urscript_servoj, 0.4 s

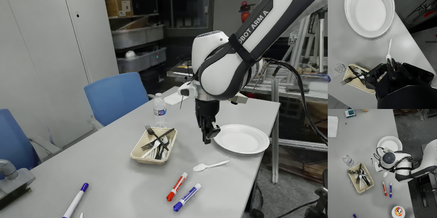R joints -7 18 -4 -125 -2 145 -58, 550 -114 125, 0 -5 -100, -75 66 -3, 12. Camera 353 395 514, 53 -73 -44, -83 -56 -8
servoj([-0.1176, 0.3212, -0.0741, -2.1888, -0.0314, 2.5251, -1.0114])
rq_move(220)

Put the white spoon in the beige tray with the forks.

servoj([-0.1685, 0.3979, -0.0704, -2.2519, 0.0269, 2.6571, -1.0115])
rq_move(111)
